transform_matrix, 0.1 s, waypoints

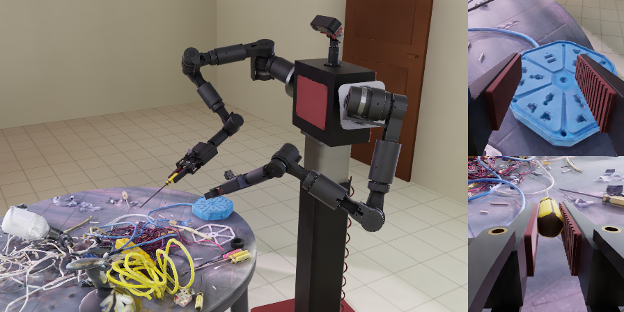R 526 -136 76, 80 50 -32, 52 -85 -3, 17. L 435 88 90, 30 -80 -52, -94 -35 0, 48. Camera 933 1679 841, -32 -88 -34, -94 34 0
right matrix: 0.286 0.522 0.804 0.526 0.143 -0.853 0.502 -0.136 0.948 -0.029 -0.318 0.076; gripper: 0.017
left matrix: 0.182 -0.935 0.304 0.435 -0.491 -0.354 -0.796 0.088 0.852 -0.004 -0.523 0.090; gripper: 0.048

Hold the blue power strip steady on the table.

right matrix: 0.283 0.526 0.802 0.530 0.151 -0.850 0.504 -0.142 0.947 -0.022 -0.320 0.060; gripper: 0.000
left matrix: 0.179 -0.935 0.307 0.435 -0.480 -0.355 -0.802 0.088 0.859 -0.004 -0.512 0.090; gripper: 0.050
